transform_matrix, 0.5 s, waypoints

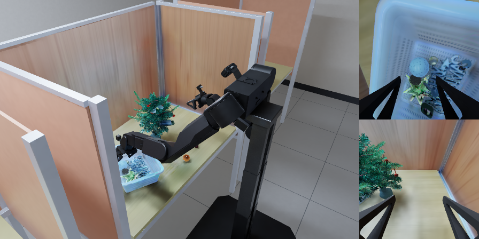R 446 -233 286, 93 -1 -36, 0 -100 3, 99. L 580 298 93, 27 15 -95, -17 -96 -20, 73. Camera -400 1078 1197, 49 -67 -56, -81 -59 0
right matrix: 0.355 -0.002 0.935 0.446 0.023 -1.000 -0.011 -0.233 0.934 0.025 -0.355 0.286; gripper: 0.099
left matrix: 0.947 -0.166 0.274 0.580 -0.214 -0.965 0.153 0.298 0.239 -0.204 -0.950 0.093; gripper: 0.073

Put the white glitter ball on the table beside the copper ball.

left matrix: 0.952 -0.156 0.262 0.591 -0.204 -0.965 0.164 0.304 0.228 -0.209 -0.951 0.039; gripper: 0.072
